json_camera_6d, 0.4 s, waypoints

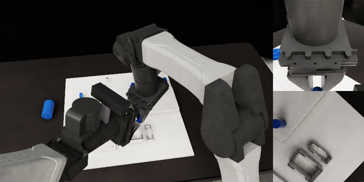R 10 74 749, 13 58 80, 76 46 -45, 12. L -12 86 726, 63 -33 71, 75 48 -45, 32. Camera 706, 0 -70 -71
{"right": {"position": [0.010, 0.074, 0.749], "rotation": [0.634, -0.670, 0.387, 0.763, 0.460, -0.455], "gripper": 0.012}, "left": {"position": [-0.012, 0.086, 0.726], "rotation": [0.189, -0.817, -0.544, 0.755, 0.475, -0.452], "gripper": 0.032}}

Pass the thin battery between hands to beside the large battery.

{"right": {"position": [0.010, 0.073, 0.749], "rotation": [0.634, -0.670, 0.387, 0.763, 0.460, -0.455], "gripper": 0.000}, "left": {"position": [-0.010, 0.090, 0.734], "rotation": [0.178, -0.829, -0.529, 0.764, 0.456, -0.457], "gripper": 0.032}}
